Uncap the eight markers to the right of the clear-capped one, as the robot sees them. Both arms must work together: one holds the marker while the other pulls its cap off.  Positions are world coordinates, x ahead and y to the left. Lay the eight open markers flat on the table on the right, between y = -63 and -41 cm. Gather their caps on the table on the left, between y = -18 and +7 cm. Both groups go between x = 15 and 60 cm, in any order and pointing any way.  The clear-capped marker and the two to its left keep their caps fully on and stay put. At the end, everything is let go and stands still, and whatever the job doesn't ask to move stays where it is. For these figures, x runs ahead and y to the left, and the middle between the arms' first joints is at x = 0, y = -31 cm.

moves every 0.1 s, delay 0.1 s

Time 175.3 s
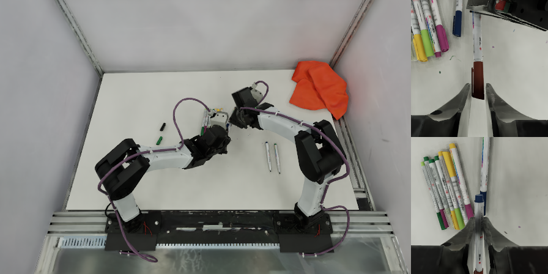C560 R527720391490577562584540464009 L515720365541558570591481463013

R537486518509506487491 L466497490498503504490
R528489504503499490491 L463500501499501504490
R522491492500494491491 L459504512500500505490
R520493482498492491491 L461506516500501505490
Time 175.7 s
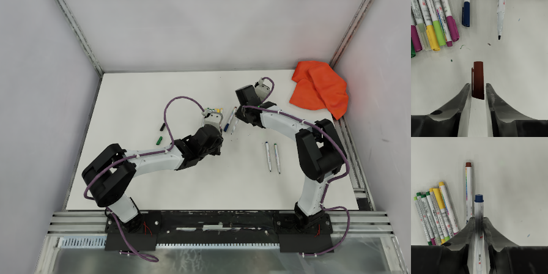C560 R536718397503573569585534460009 L508717364542559569590482461013

R518494475497490492491 L465507516501502505490
R517495472495489492491 L466506519501502504490
R515497471495489493491 L469504520502503503490
R513500472494489493491 L472502520503503502490
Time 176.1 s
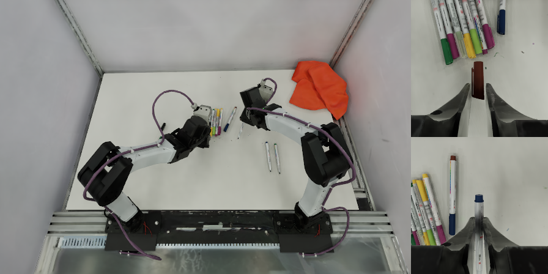C560 R541718392504574567590526465009 L497719373537561570592487463013

R513503470493488493491 L472504522503503503490
R513503470493488493491 L474506523503504503490
R513502470493488494491 L476508522502504503490
R513503469493488494491 L476509525502503503490
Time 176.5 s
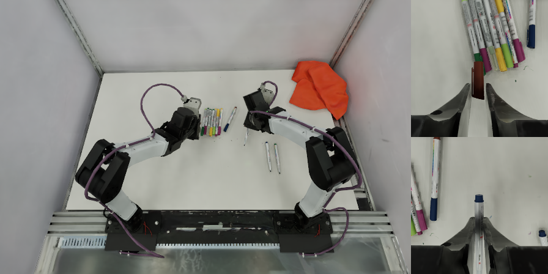C560 R545720385503578562594518472009 L486719382534560573593490464013

R513503469493488494491 L478507527503503502490
R512504471494489494491 L482502529505503501490
R512507470493488494491 L481501532505503501490
R512508470493488494491 L481501533505503501490
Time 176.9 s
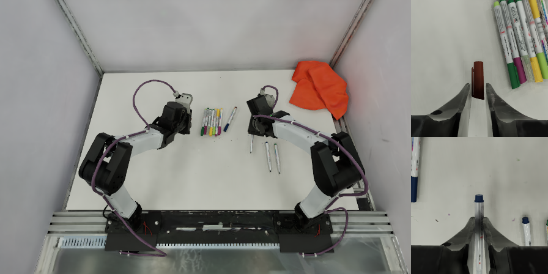C560 R548722378503582558597511480009 L477723391531561573594494465013

R512508471493489494491 L482501531505503501490
R511509474493489494491 L484506528505503501490
R509510478494490495491 L487509523505503501490
R507511480495490496491 L491509520504503501490
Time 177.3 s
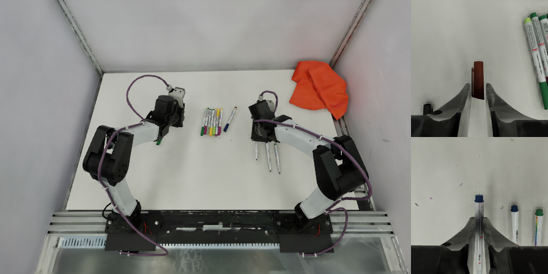C560 R551726372503585552599504488009 L469725401529559575594498466013

R507510482495491496491 L493507517504503500490
R505506486497493498491 L497502514504503500490
R503504490498495499491 L500502511504503499490
R503506491499496500491 L502504507503503499490
